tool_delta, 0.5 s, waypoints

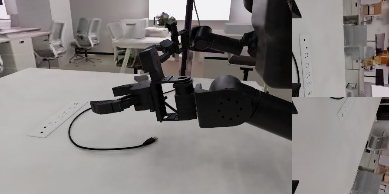R -10 248 1136, -85 41 -34, -44 -16 89, 108. L -131 234 577, -91 24 35, 36 0 93, 108. Camera 362, 0 37 93, 100 0 0

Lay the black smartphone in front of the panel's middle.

R474502510548479458500
